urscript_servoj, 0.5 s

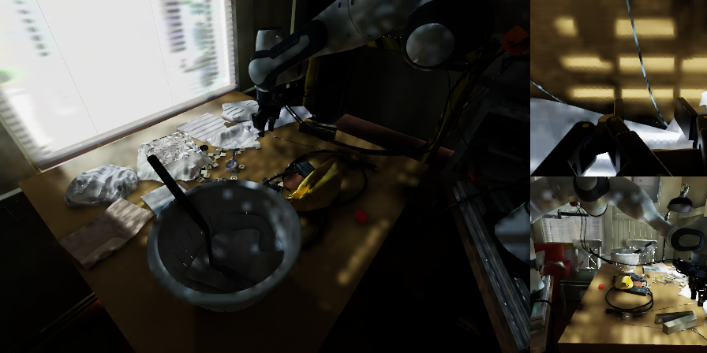R joints -16 65 -18 -63 20 127 -10, 682 -354 16, 2 -1 -100, 43 90 0, 51. Camera 479 472 530, 18 -73 -65, -97 -25 1
servoj([-0.2822, 1.1417, -0.3204, -1.0979, 0.3551, 2.2210, -0.1766])
rq_move(106)

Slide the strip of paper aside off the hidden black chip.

servoj([-0.2916, 1.1691, -0.3153, -1.0558, 0.3549, 2.2138, -0.1757])
